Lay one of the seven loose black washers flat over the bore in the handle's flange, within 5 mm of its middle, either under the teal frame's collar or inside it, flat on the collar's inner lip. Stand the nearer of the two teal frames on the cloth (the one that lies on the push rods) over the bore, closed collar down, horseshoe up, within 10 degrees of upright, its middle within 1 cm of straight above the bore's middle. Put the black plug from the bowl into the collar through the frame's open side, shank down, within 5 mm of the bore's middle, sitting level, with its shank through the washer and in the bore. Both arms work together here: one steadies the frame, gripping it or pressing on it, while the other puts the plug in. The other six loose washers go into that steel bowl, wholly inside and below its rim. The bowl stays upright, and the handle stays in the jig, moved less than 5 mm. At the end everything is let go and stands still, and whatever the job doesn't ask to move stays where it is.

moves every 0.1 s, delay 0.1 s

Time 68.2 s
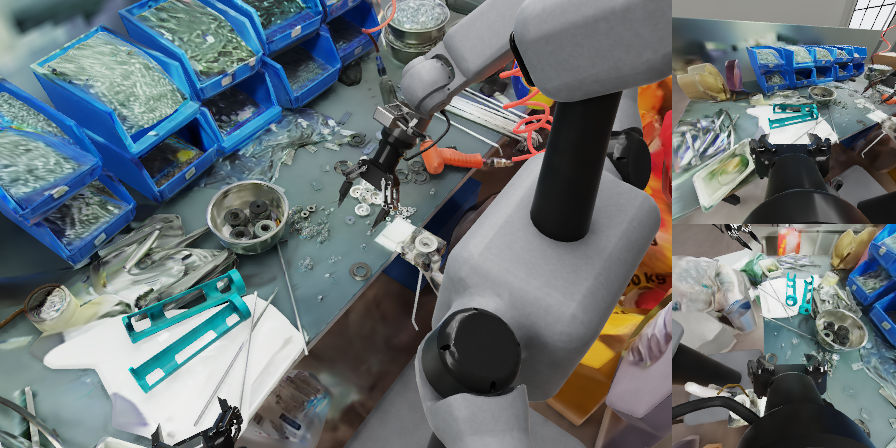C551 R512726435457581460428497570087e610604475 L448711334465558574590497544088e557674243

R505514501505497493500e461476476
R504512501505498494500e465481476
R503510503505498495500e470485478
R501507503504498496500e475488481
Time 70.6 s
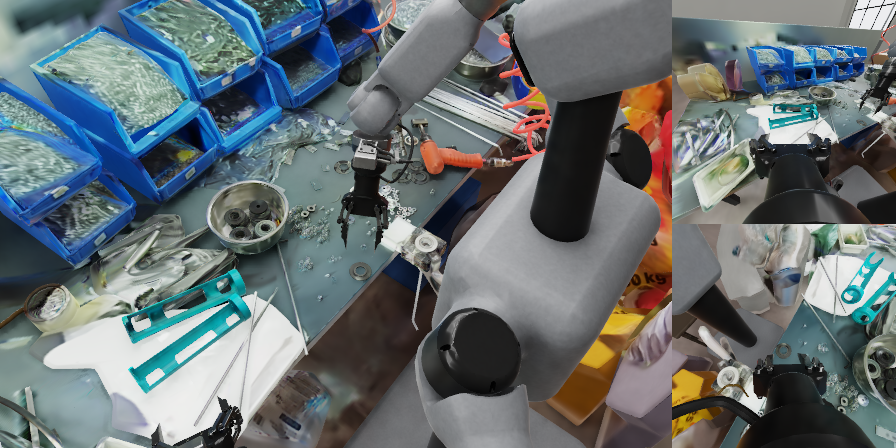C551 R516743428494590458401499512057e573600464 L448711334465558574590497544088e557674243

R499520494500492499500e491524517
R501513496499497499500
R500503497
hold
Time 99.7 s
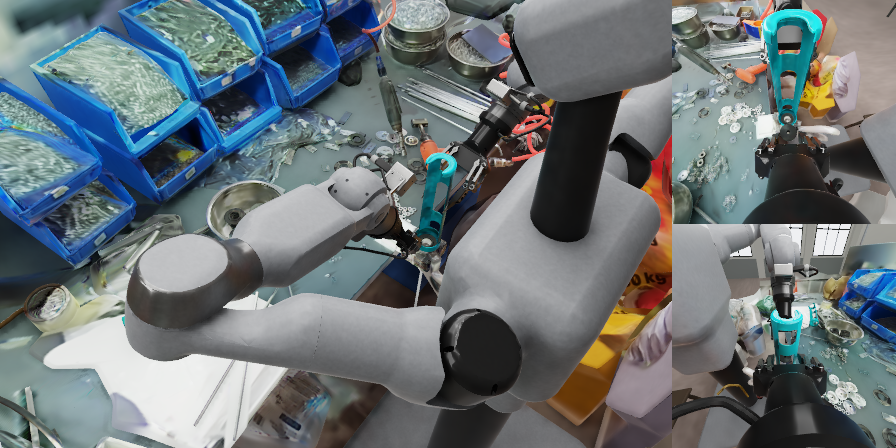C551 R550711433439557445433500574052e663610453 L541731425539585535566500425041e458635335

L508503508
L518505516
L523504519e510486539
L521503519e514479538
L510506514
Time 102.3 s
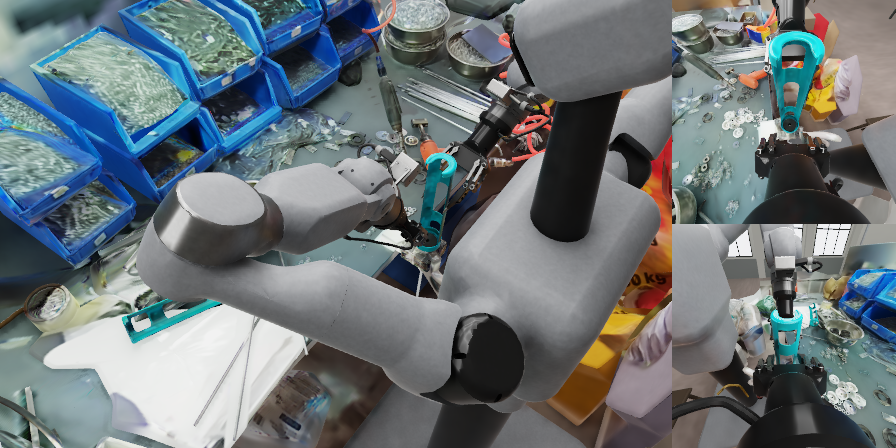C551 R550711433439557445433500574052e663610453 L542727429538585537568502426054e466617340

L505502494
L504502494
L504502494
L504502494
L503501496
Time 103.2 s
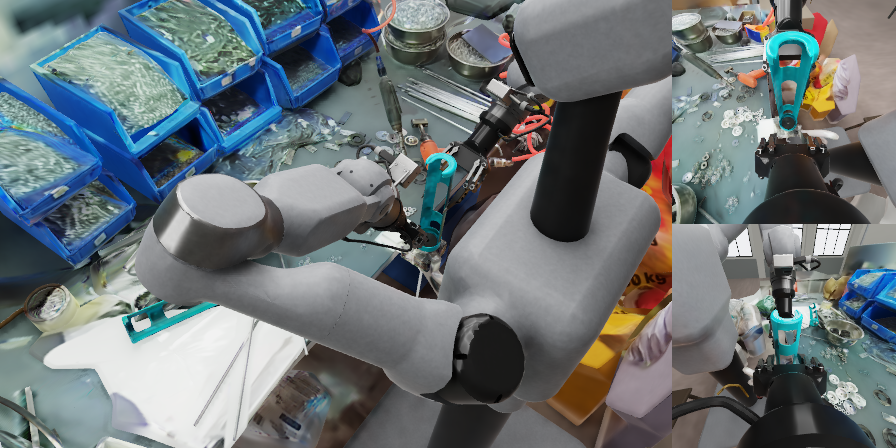C551 R550711433439557445433500574052e663610453 L543727427539585536567501426054e467615338

hold
R500500501500500500516
R500500501500500500516
R500500501500500500513
R500500501
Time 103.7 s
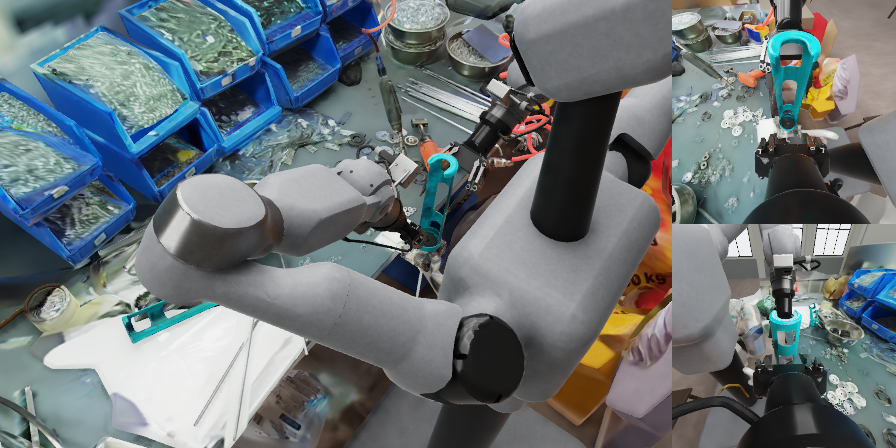C551 R550711433439557445433500574065e663610453 L543727427539585536567501426054e467615338

R500500501
R500499500
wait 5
R511500510 L493493494
R522500521 L486486487
R521504534502504497500 L476478481e510481456
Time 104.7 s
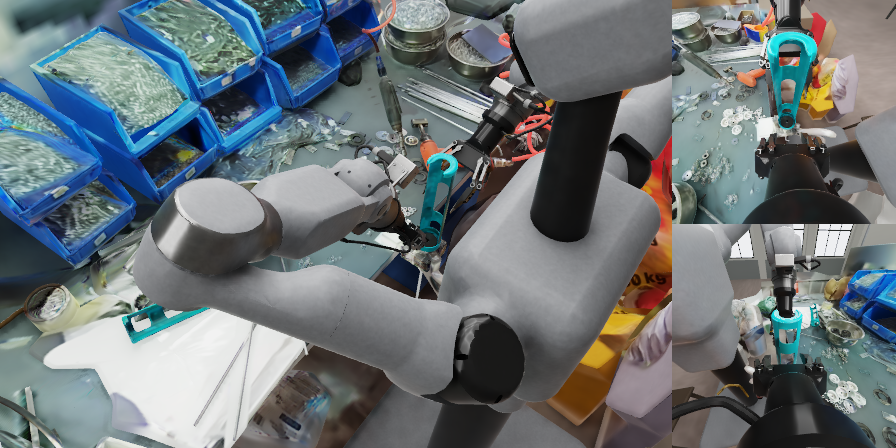C551 R553710435439556444432500574067e663609452 L541725425539585535567500426054e467614334

R516506539503508495500 L471473475e515480446
R502508543504514490500 L473476480
R490512546505519485500 L480482486
R485515544506520484489e479483504 L490491493
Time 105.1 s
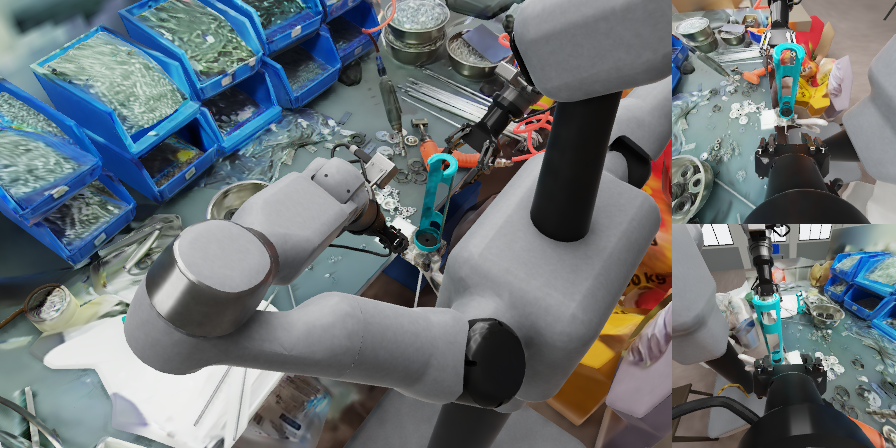C551 R557713451439566456445504584067e661604449 L531716416539585535567500426054e471609317

R486518542506520484489e475484509 L496497499e509487499
R489524538506520483493 Le510485506
R490528536506520484500
R491531533505519484500
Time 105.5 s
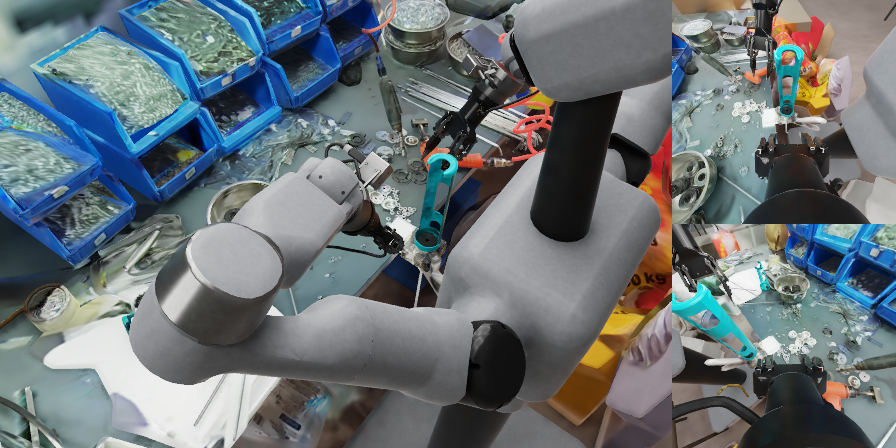C551 R552722470447583482476506597057e652600453 L530714415539585536567501426054e474606314

R491533532504519484500
R490534534505518485500 Le506491504
R490534535505516487500e445501531 Le507490505
R491530531502508493500e449498523
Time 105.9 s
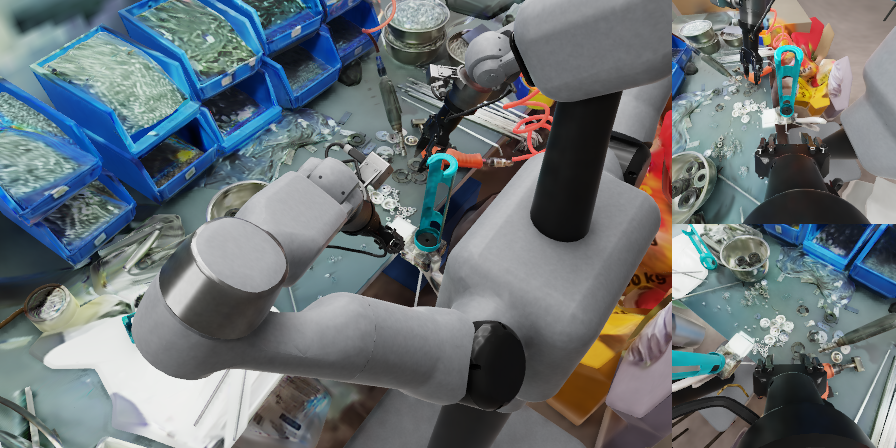C551 R548735484465594500505502600057e639603466 L530714415539585536567501426054e475605314

R493526529
R497515518
R498504506
hold
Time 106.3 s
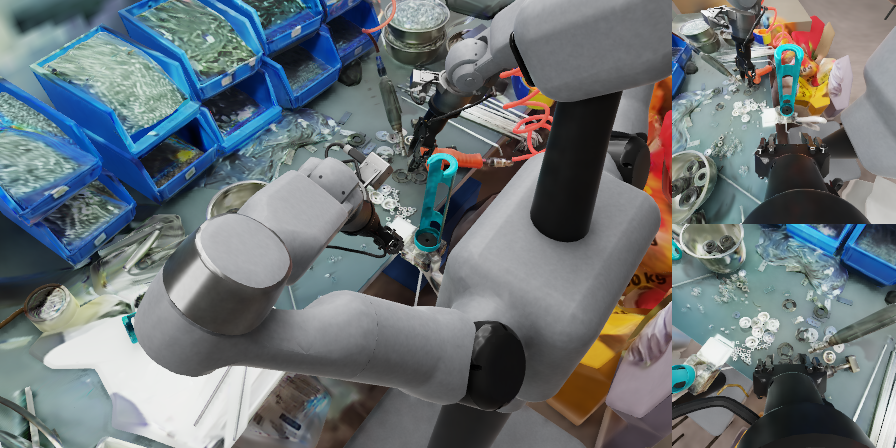C551 R546743493469595503510500600057e627604473 L530714415539585536567501426054e475604314

hold
hold
hold
R496511500
R492521500
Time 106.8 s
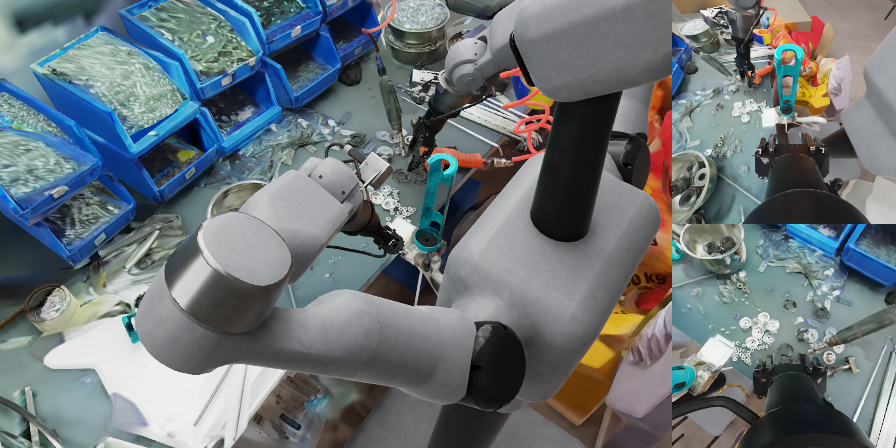C551 R545744493469595503509500600057e626604473 L530714415539585536567501426054e476603315

R494521501
R495514501e483504507
R496510502e485501504
R498510502
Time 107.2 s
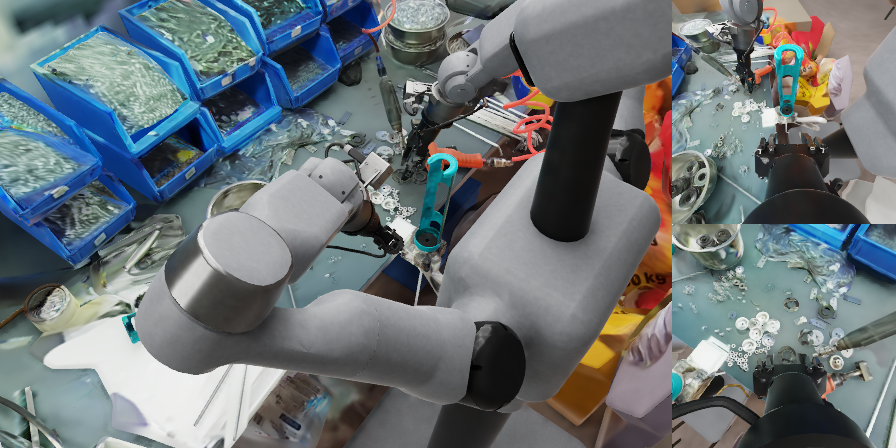C551 R543751493468595502509501600057e621608477 L530714415539585536567501426054e476603315

R499506502501500500473
R500502501500500500473
R500500500500500500481
R501500501500500500484
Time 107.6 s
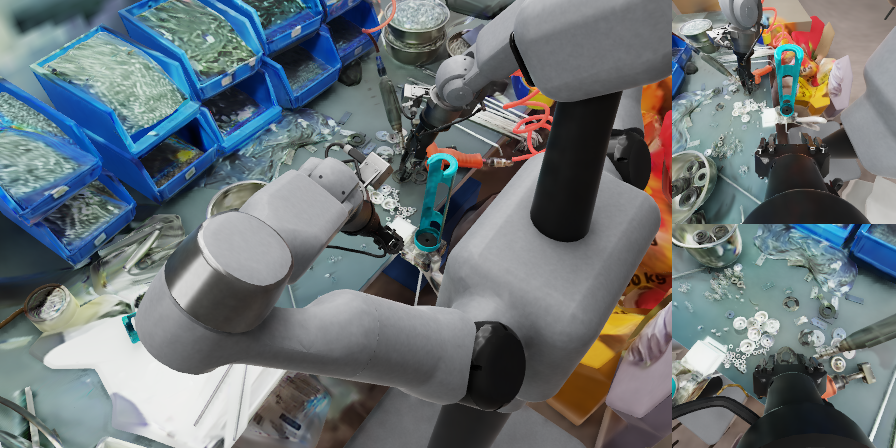C551 R542753493468595503509500600046e619608478 L530714415539585536567501426054e476603315

R501500501500500500484
R501500500500500500484
R504490500
R507480500
R507476499
R508478498
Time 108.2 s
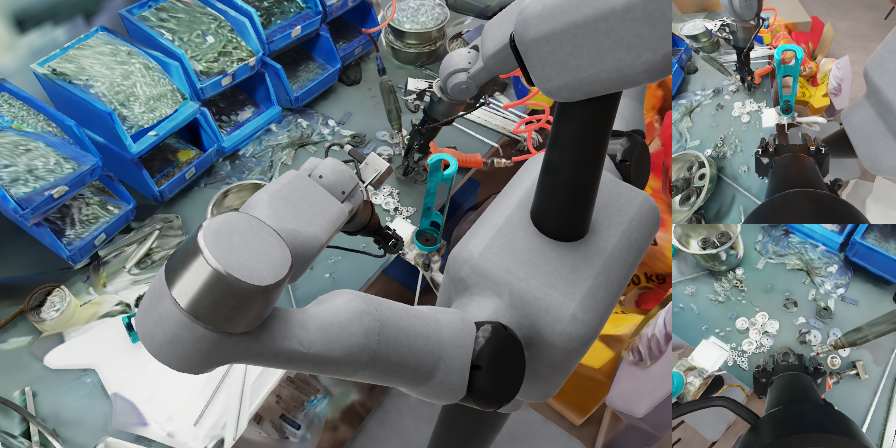C551 R543749493468595503509500600046e622606476 L530714415539585536567501426054e476603315

R505488499e500487489
R502496499e495492495
R501500499
R501501498
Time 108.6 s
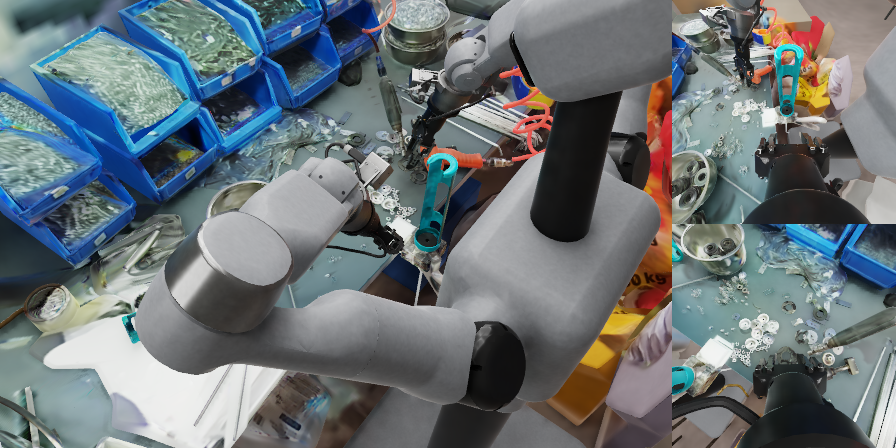C551 R545743493468595503509500600046e623601471 L530714415539585536567501426054e476603315

R501501498
R501501498
hold
hold
hold
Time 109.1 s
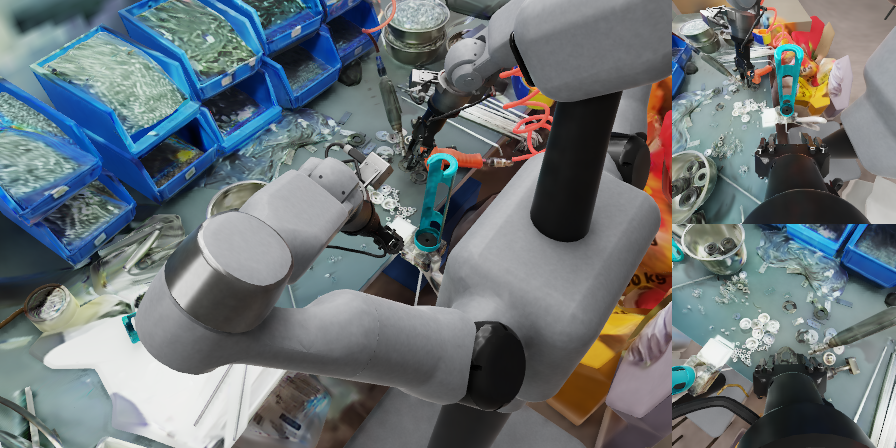C551 R545743493468595503509500600046e623601472 L530714415539585536567501426054e476603315

R487497495
R473493490500500501490
R455488484501499503490
R446486480501500503490
R441485478501499503490e456490495
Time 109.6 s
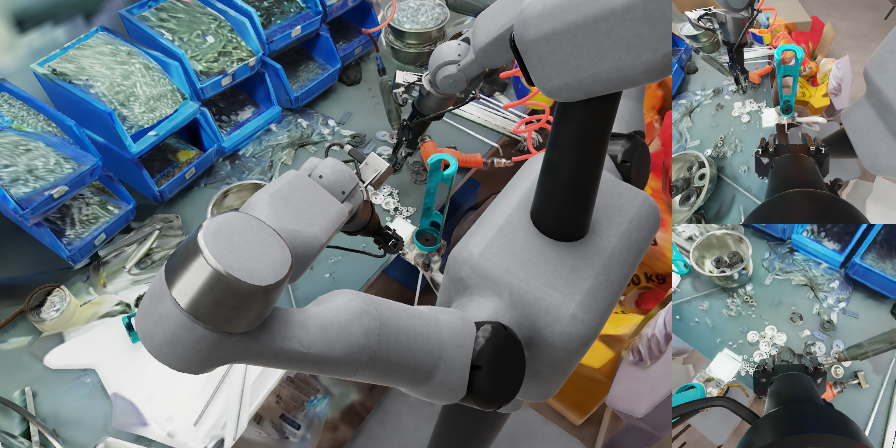C551 R533740487466594503510501599046e616601472 L530714415539585536567501426054e476603315

R441485479501499504490e453490492
R441485480502499504490
R441485479501499503490
R440485479501499503490
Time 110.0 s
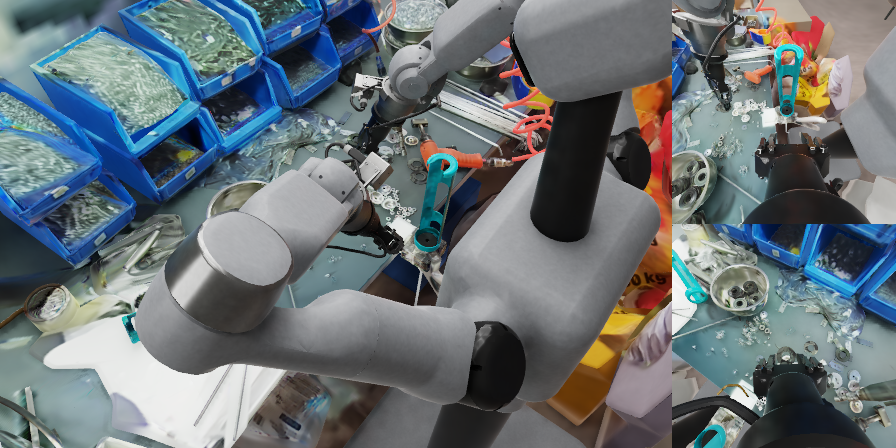C551 R509735478462593503510501600046e598598470 L530714415539585536567501426054e476603315

R440485480501500504490
R439487479501500504490
R439489479501500504490e457502485
R438492479501499504490e458507487
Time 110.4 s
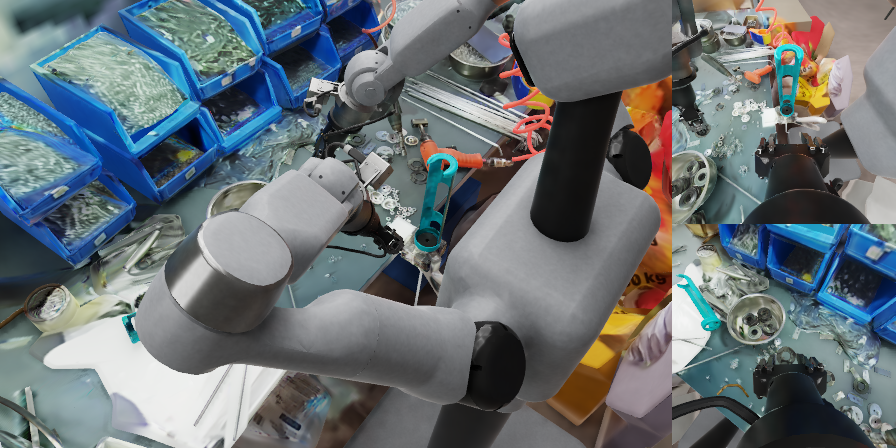C551 R485730468458591504510501599046e581598466 L530714415539585536567501426054e476603315

R438494480501499504490
R443502482501500504490
R448508483501500504490
R464519489e476534513
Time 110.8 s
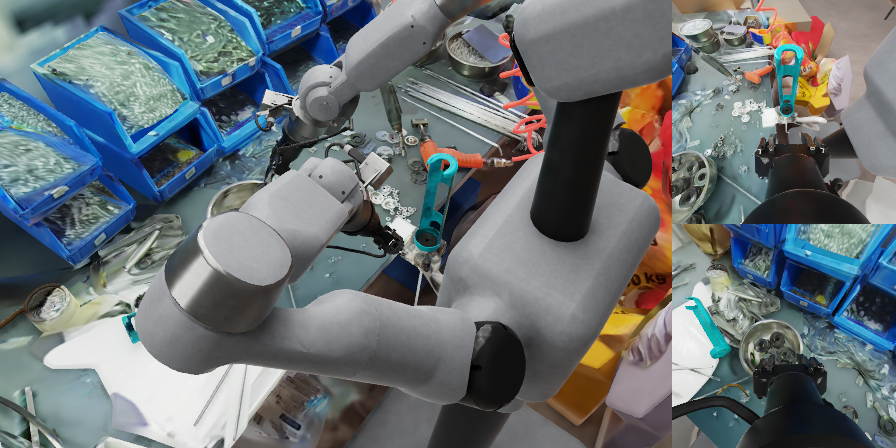C551 R462730460454589504509500600046e565603461 L530714415539585536567501426054e476603315

R476526494e484538521
R488529497
R491525497
R494512500e496516508
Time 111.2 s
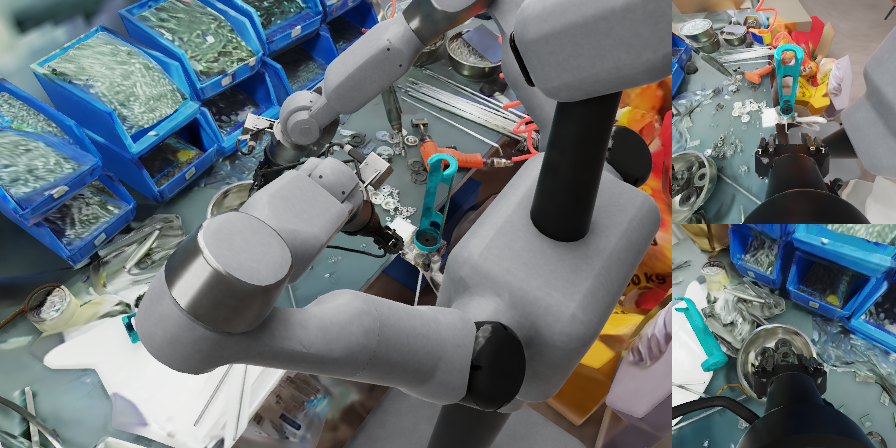C551 R453741457453588504509500600046e557615466 L530714415539585536567501426054e476603315

R497503502e501509508
R497497501
R498497501
R498497501
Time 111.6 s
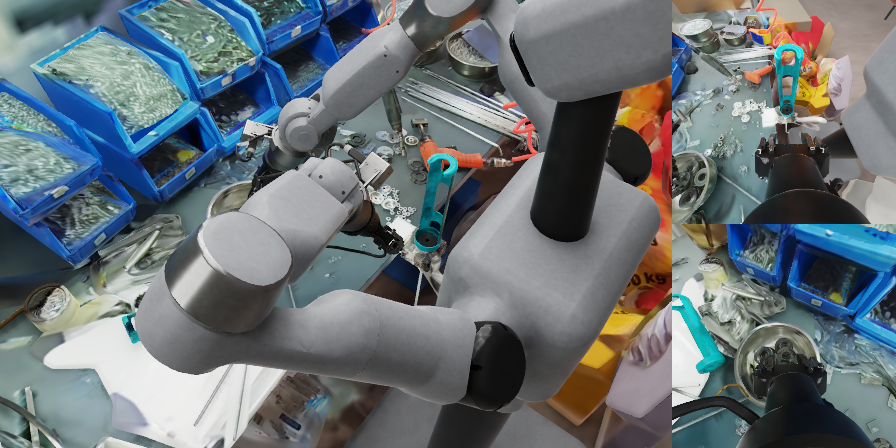C551 R453743456453588504509500600046e556618467 L530714415539585536567501426054e476603315

R498498501
R499498501
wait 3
R500499501500500500514
R500499501500500500511
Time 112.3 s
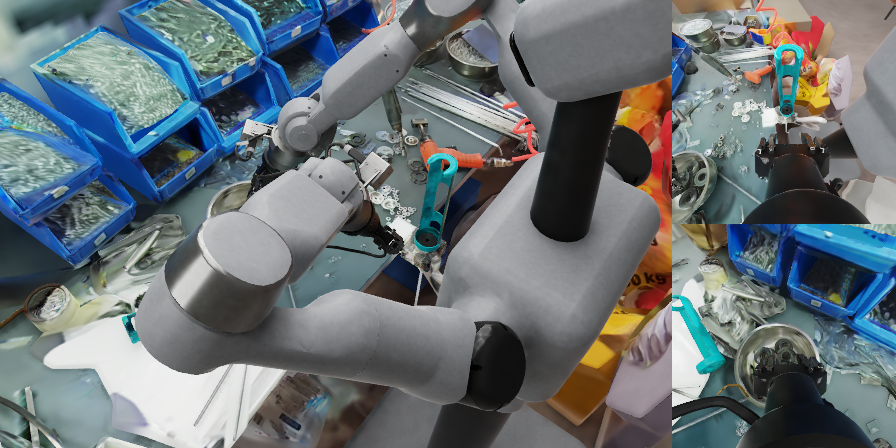C551 R453743457453588504509500600047e557618467 L530714415539585536567501426054e476603315

R500500500500500500508
hold
hold
hold
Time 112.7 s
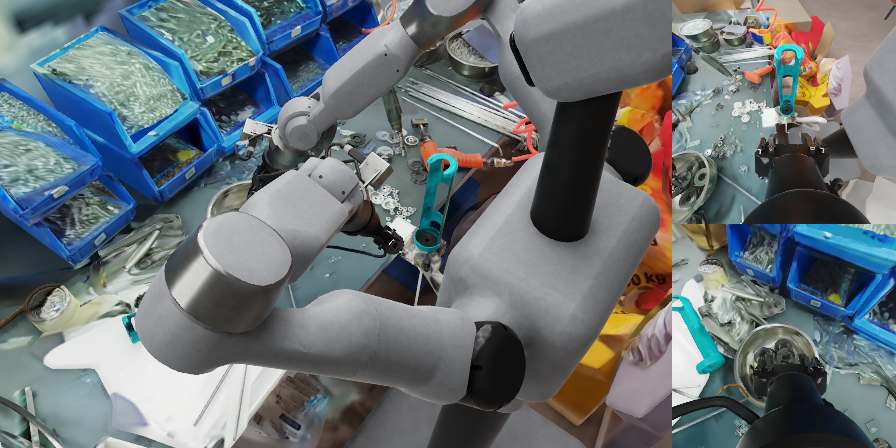C551 R453743457453588504509500600055e557617467 L530714415539585536567501426054e476603315

hold
R503485501
R506469503
R522461509501495499500
R539465513501490497500e545473510
R554482520501487496500e548478511
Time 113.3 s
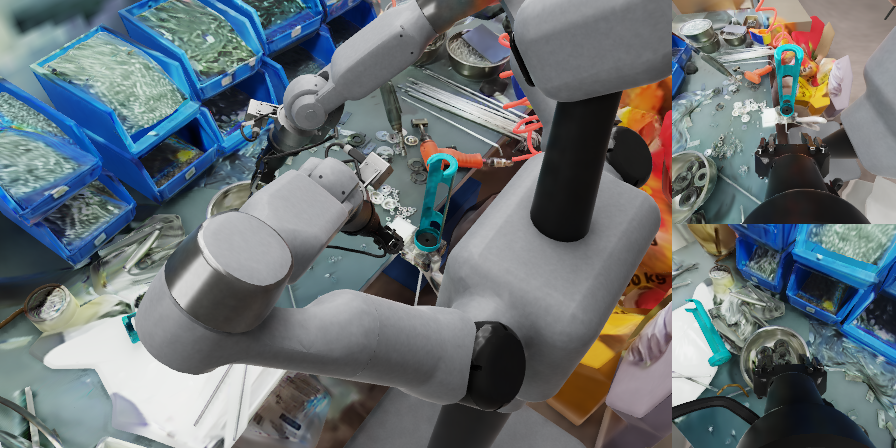C551 R458731459453588503504499600055e566611468 L530714415539585536567501426054e476603315

R560497521501485495500
R565506521502484494500
R562506521502484494500e535484499
R562507520501484494500e529482494
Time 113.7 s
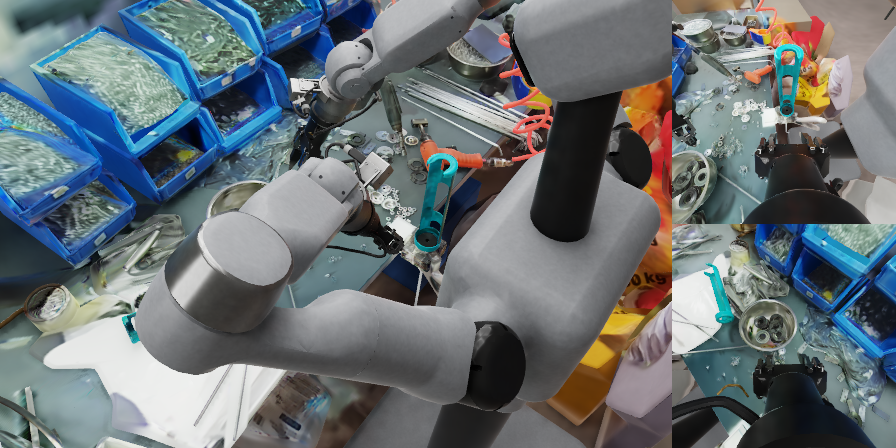C551 R482728468459591495480497598055e585604473 L530714415539585536567501426054e476603315

R562508522502484495500
R562509521502484495500
R562510519501484494500
R561509520501484494500
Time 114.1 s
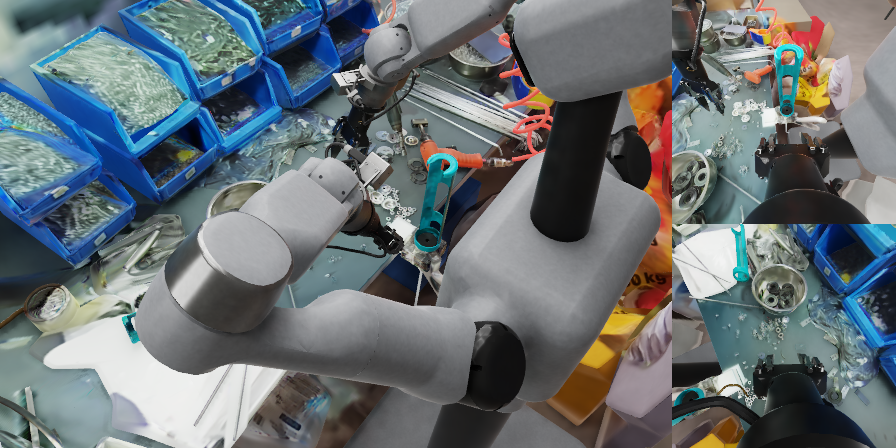C551 R507731477469594489455496589055e597600472 L530714415539585536567501426054e476603315

R561509520501484495500e524495497
R561508519502484495500e522495496
R562509520502485495500
R559513519501486495500
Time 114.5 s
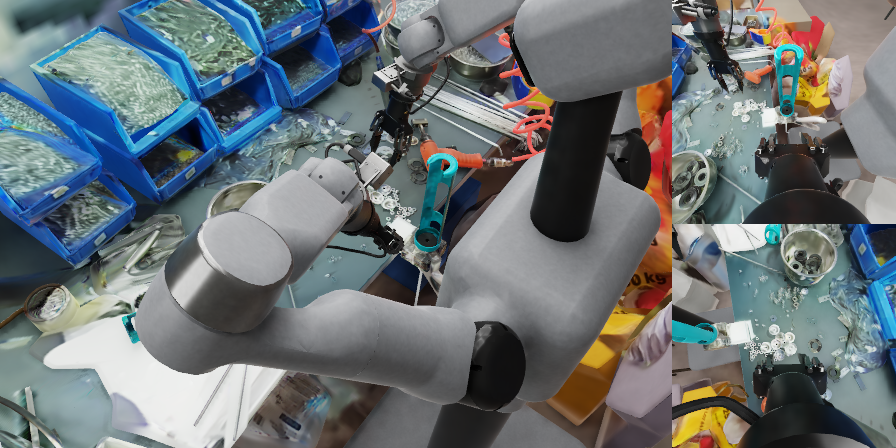C551 R532735486479597485434497575055e608599471 L530714415539585536567501426054e476603315

R558516519501487495500
R545518515500493497500
R532519511
R516512505
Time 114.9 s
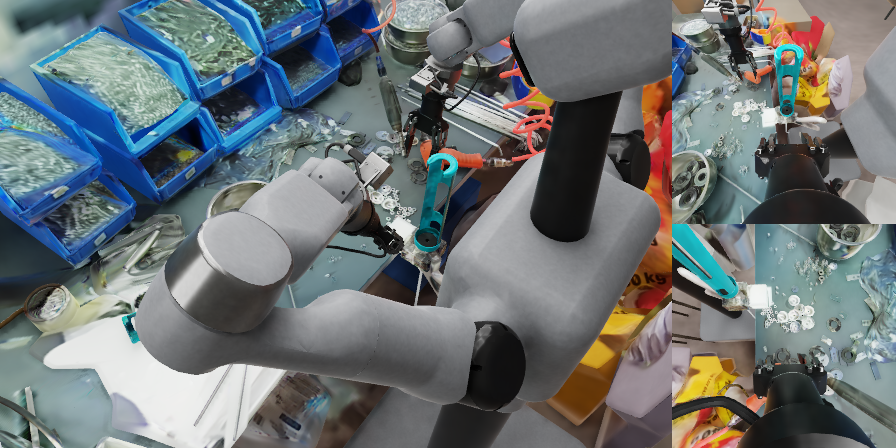C551 R553741492486598484423500564055e615600472 L530714415539585536567501426054e476603315

R506505501
hold
hold
R500508499500494500500
R498516497500489500500
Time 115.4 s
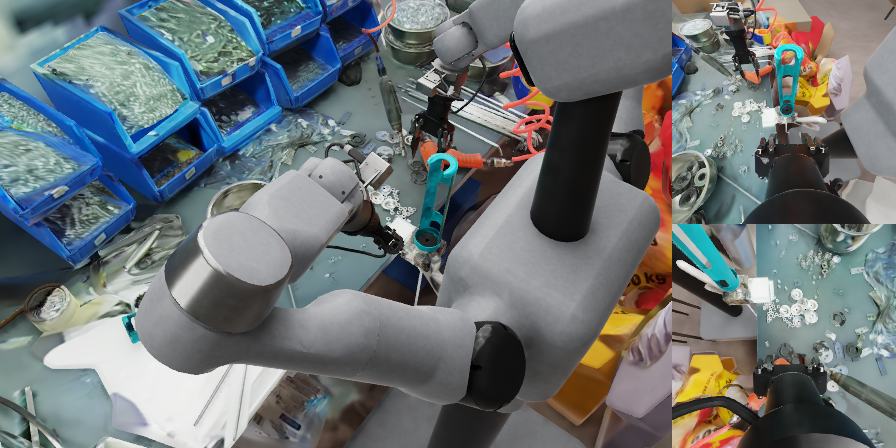C551 R555744493487598483423500563055e615602473 L530714415539585536567501426054e476603315

R497518496500489500500
R498516497500490500500
R498512498500494500500
R498510498
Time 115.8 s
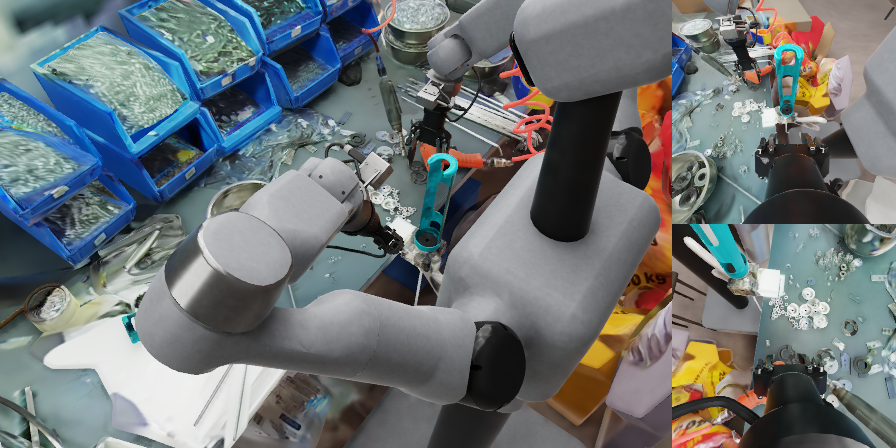C551 R555750492489598482414500551055e611605477 L530714415539585536567501426054e476603315

R499507498
R500506499
R500503500
hold
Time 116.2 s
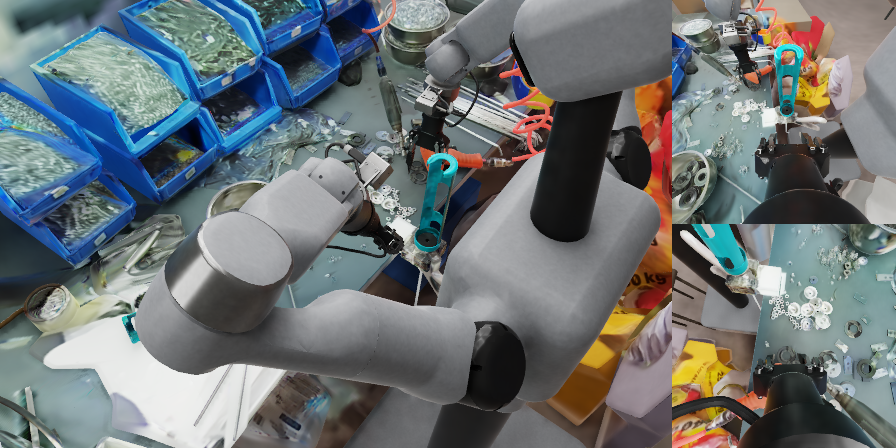C551 R554753491489598481414500550055e610607478 L530714415539585536567501426054e476603315

hold
hold
hold
R500500500500500500474
R500500500500500500474
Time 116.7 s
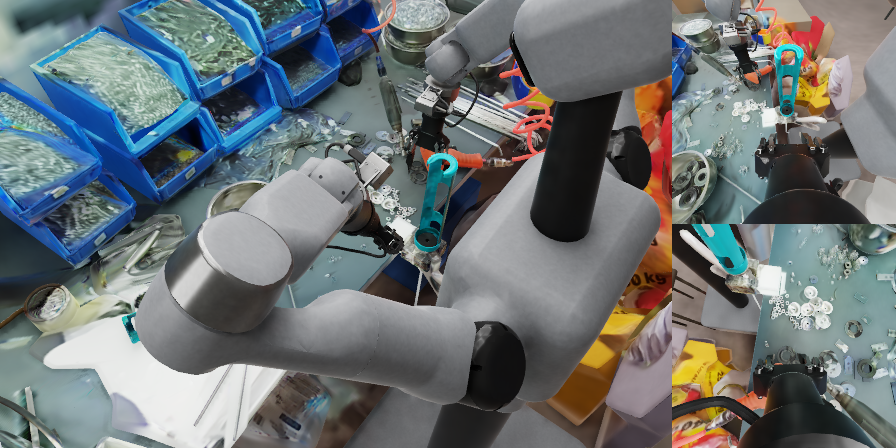C551 R554753492489598482414500550052e610607478 L530714415539585536567501426054e476603315

R500500500500500500482
R500500500500500500484
R500500500500500500484
R500500500500500500484
R497497495
R494494491
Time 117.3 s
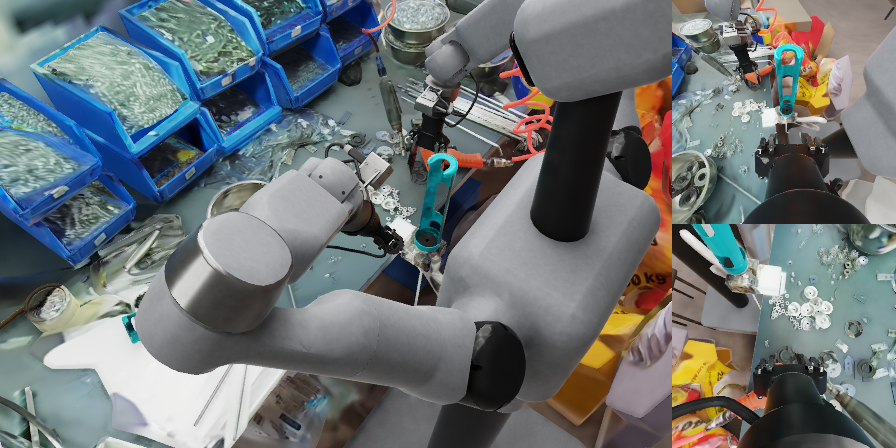C551 R554753492489598482414500551046e610606478 L530714415539585536567501426054e476603315

R493487487
R494482488
R494479489
R495478489
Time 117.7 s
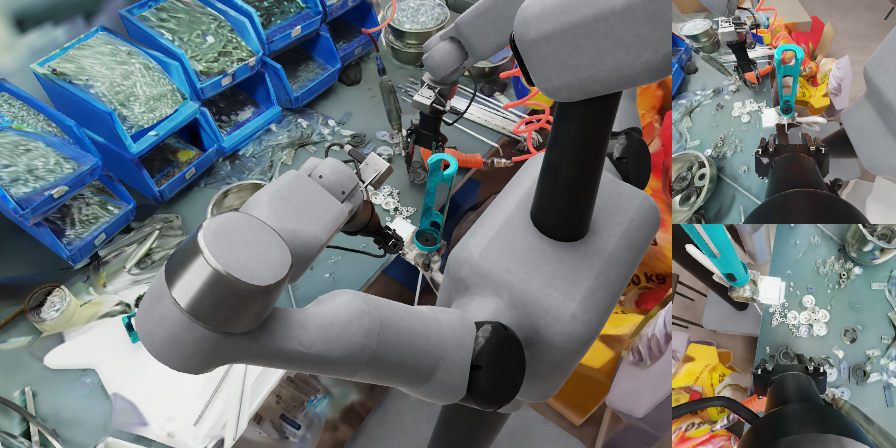C551 R552747488489598482414500551046e610603475 L530714415539585536567501426054e476603315

R497486493
R499495497
R501500498
R501500498
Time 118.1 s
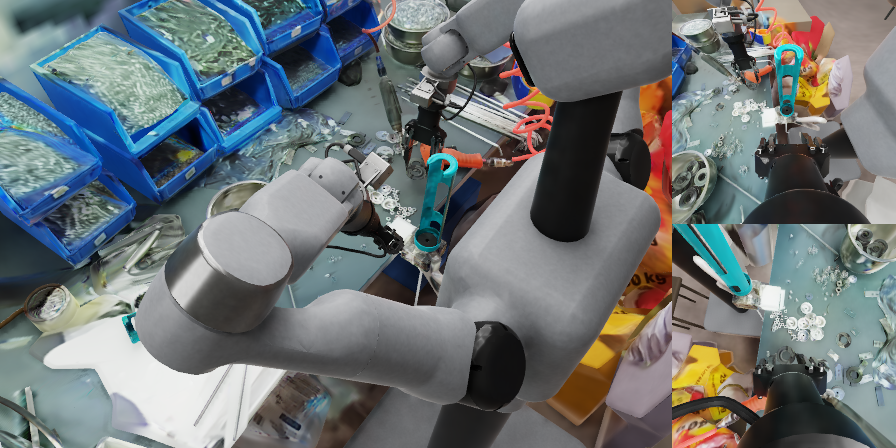C551 R550743486489598482414500550046e611600473 L530714415539585536567501426054e476603315

R501499498
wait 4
R487497494499502501490
R474494488498503501490
R457491481497502502490
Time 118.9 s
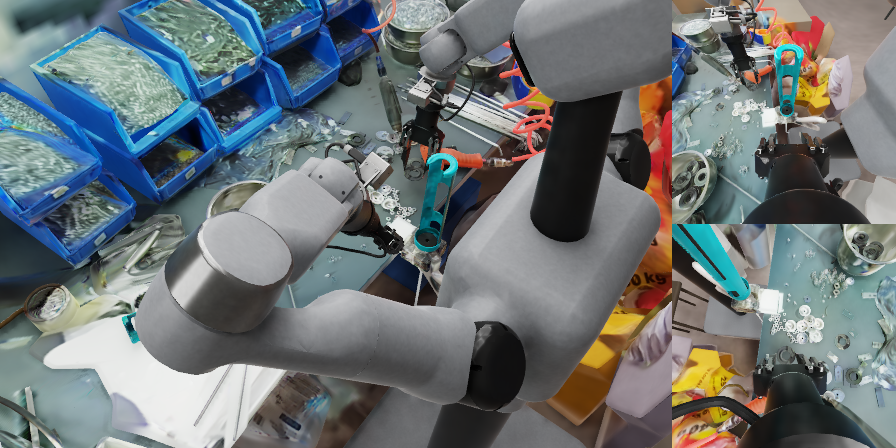C551 R547742484488597481415500552046e610600473 L530714415539585536567501426054e476603315

R446488479497503503490
R441487477497504504490
R442487477496504504490
R442488477496504503490
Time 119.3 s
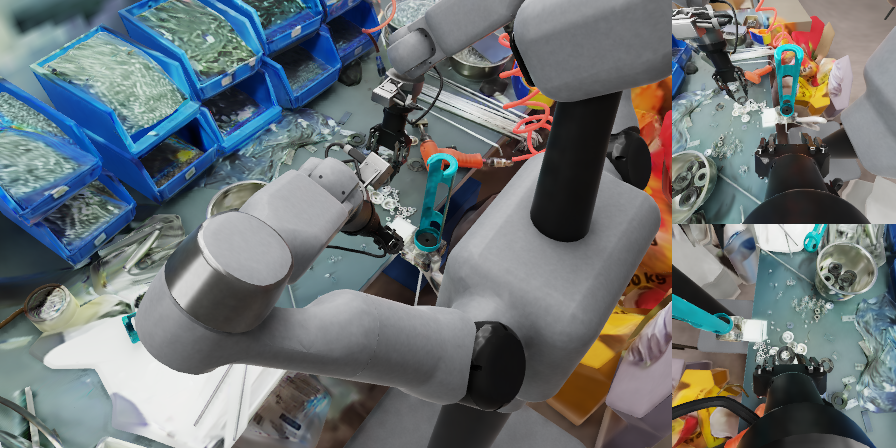C551 R526737474483596476418500557046e600600473 L530714415539585536567501426054e476603315

R441487478497504503490
R441487477497504504490
R441487477496504504490
R440489477496504504490
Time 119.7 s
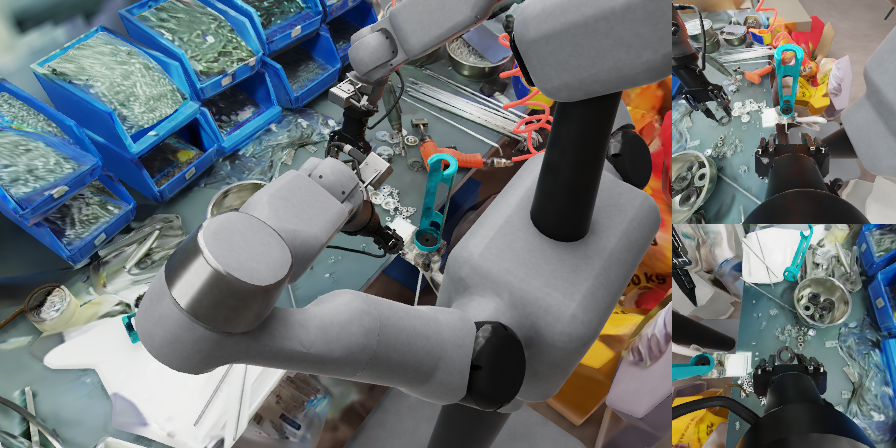C551 R502732464477593472422500563046e587602471 L530714415539585536567501426054e476603315

R439491477497504504490
R439494477497505503490e462512492
R439496477497505504490
R442503479497504504490
